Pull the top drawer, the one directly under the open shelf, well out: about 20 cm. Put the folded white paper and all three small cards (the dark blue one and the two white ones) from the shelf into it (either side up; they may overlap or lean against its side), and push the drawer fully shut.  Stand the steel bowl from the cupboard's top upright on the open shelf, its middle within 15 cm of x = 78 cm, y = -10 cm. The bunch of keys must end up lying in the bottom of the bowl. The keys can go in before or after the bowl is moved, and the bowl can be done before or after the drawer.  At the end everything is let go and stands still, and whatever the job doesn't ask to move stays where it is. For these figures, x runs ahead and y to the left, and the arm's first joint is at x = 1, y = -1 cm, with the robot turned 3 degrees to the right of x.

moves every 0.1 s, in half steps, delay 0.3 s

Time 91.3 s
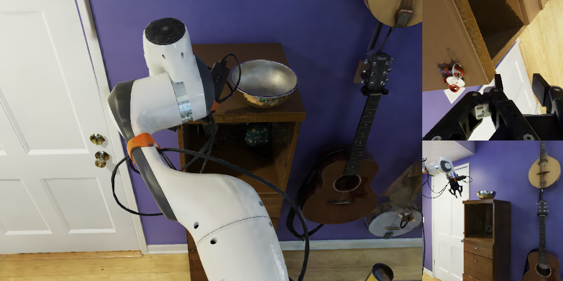C542 R477641427499590543469541414040e510633294

R503474549497492493500
R504476535498494496500
R504478528498496496500
R504480521
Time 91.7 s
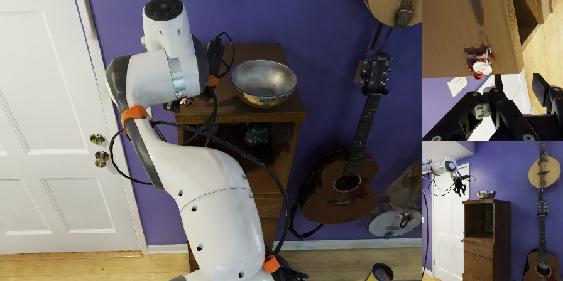C542 R476638438499590543478542412040e503632306

R504482516497498498500
R503482514
R506484513498498499500
R506484513
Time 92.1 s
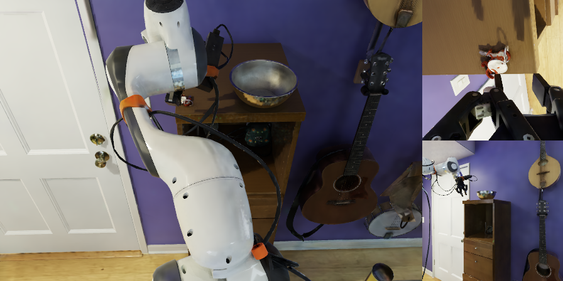C542 R477637444499590543482542411040e500633312

R506486506
R506486501
R507486497
R506488494
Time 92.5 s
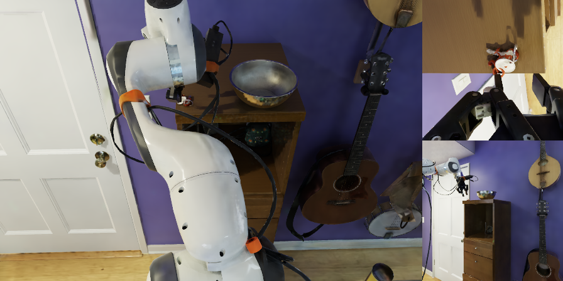C542 R477636447499590543484542411040e499633314

R507488492
R507490492
R506490494
R504494498
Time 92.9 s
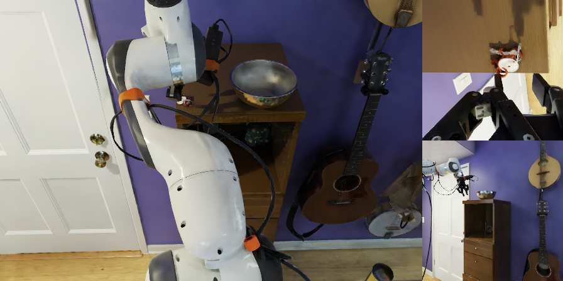C542 R477636447499590543484543411040e498633315

hold
hold
hold
hold
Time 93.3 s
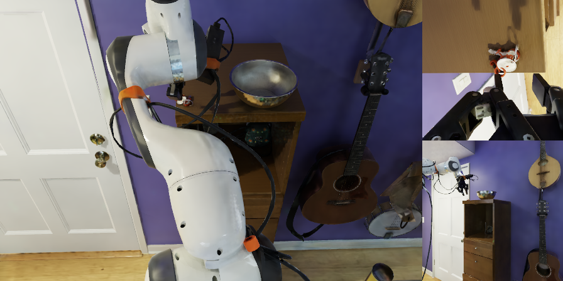C542 R477634446499591543483542411040e498633316

hold
hold
hold
R513508501493498500500
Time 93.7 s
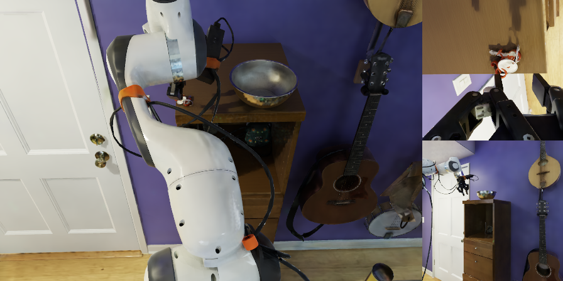C542 R477634447500591542483542411040e498633317

R529518506487498499500
R528516508488498500500
R528522515489500498500
R523524516491500499500
R516518512494500499500
R510520511
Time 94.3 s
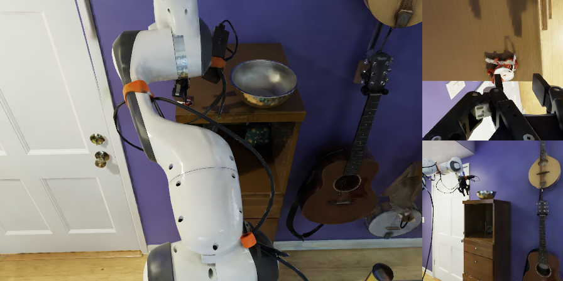C542 R481637446499593537484537408040e497634319

R506518506
R502520504
R503516502
R503520502
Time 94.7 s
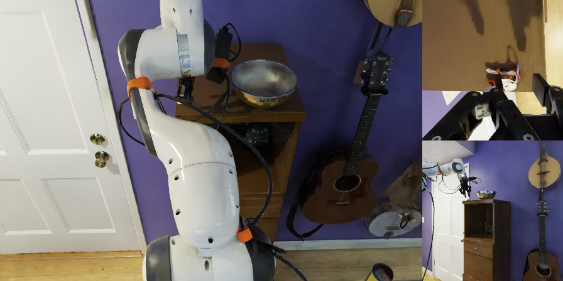C542 R483640448499594534484534407040e496634321

R502522504
R502526504
R502524504
R503520502
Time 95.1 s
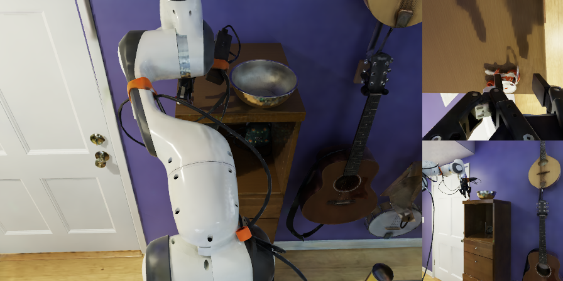C542 R483641448499594533485533407040e496635322

R504512498
R505508496
R505506496
R505506496
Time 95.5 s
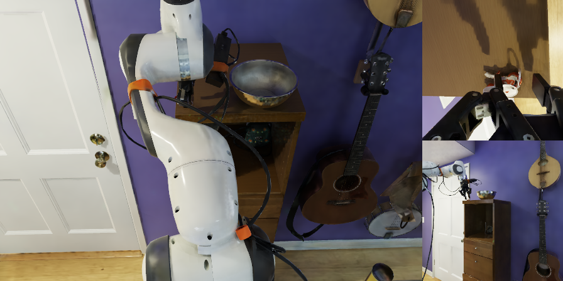C542 R482644449500595533485532407040e496635322

R503506495
R501508494
R500508496
R498506499
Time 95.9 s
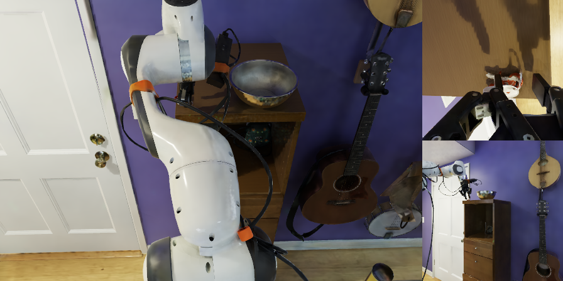C542 R483644450499594534484533407040e497634320

hold
hold
hold
hold
